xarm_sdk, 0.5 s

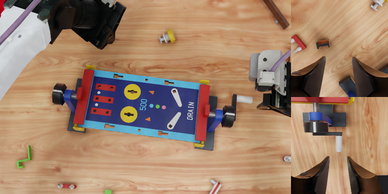R 301 -232 136, 9 63 -77, 99 -12 1, 33. L 469 98 92, 36 -41 -84, -66 -75 8, 50. Camera 148 -1 755, 24 0 -97, 0 -100 0
right.set_servo_cartesian([301.4, -231.7, 136.0, 179.0, -39.8, 83.7])
right.set_gripper_position(315)
left.set_servo_cartesian([469.3, 98.3, 91.7, 174.6, -33.0, -38.7])
left.set_gripper_position(473)

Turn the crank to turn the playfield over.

right.set_servo_cartesian([301.2, -231.7, 135.4, 179.1, -39.8, 83.6])
right.set_gripper_position(323)
left.set_servo_cartesian([498.6, 120.0, 67.1, 180.6, -30.0, -32.7])
left.set_gripper_position(476)
